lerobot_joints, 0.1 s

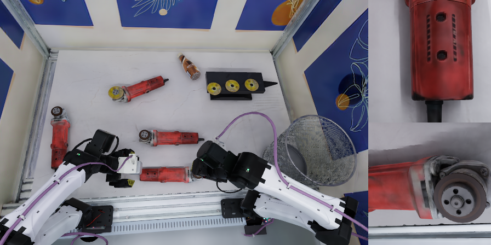R joints 56 61 53 -61 0 70, 129 -116 157, 20 29 -94, -21 -92 -33, 41. L joints -25 65 34 -42 34 64, 150 131 91, -2 -60 -80, -100 6 -2, 78. Camera -18 23 925, 39 -10 -91, -6 -99 9
{"right_j1.pos": 55.8, "right_j2.pos": 61.4, "right_j3.pos": 52.8, "right_j4.pos": -61.1, "right_j5.pos": 0.1, "right_j6.pos": 70.3, "right_grip.pos": 43, "left_j1.pos": -25.0, "left_j2.pos": 64.6, "left_j3.pos": 34.0, "left_j4.pos": -42.2, "left_j5.pos": 34.1, "left_j6.pos": 63.9, "left_grip.pos": 82}

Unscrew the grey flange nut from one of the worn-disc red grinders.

{"right_j1.pos": 56.0, "right_j2.pos": 61.5, "right_j3.pos": 53.1, "right_j4.pos": -61.7, "right_j5.pos": -0.1, "right_j6.pos": 70.5, "right_grip.pos": 42, "left_j1.pos": -24.9, "left_j2.pos": 64.7, "left_j3.pos": 34.2, "left_j4.pos": -43.4, "left_j5.pos": 35.0, "left_j6.pos": 64.4, "left_grip.pos": 82}
